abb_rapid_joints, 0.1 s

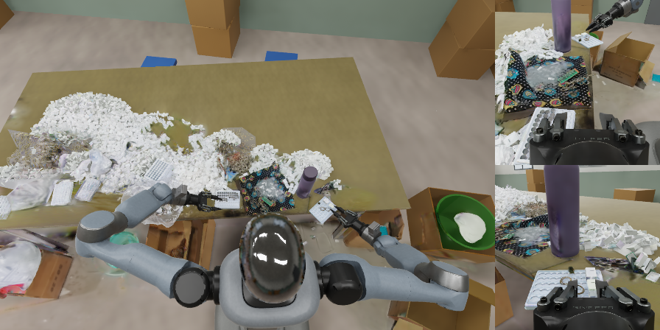R joints -87 14 2 83 63 40 -24, 381 -396 36, 76 55 -36, 59 -81 1, 26. L joints 139 26 -69 -91 -61 -21 47, 403 180 119, 3 -82 -58, -100 -3 0, 49. Camera -86 41 1325, 50 0 -86, -4 -100 -2
T_ROB_R: MoveAbsJ [-87.0,13.5,2.2,83.0,63.0,39.6,-24.3], vmax, fine, tool0;
T_ROB_R: g_MoveTo 25.6;
T_ROB_L: MoveAbsJ [139.2,25.6,-69.2,-90.7,-60.7,-21.4,46.7], vmax, fine, tool0;
T_ROB_L: g_MoveTo 49.1;

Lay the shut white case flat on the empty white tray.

T_ROB_R: MoveAbsJ [-92.0,0.8,-2.6,91.6,69.2,43.7,-14.9], vmax, fine, tool0;
T_ROB_R: g_MoveTo 49.6;
T_ROB_L: g_MoveTo 50.4;
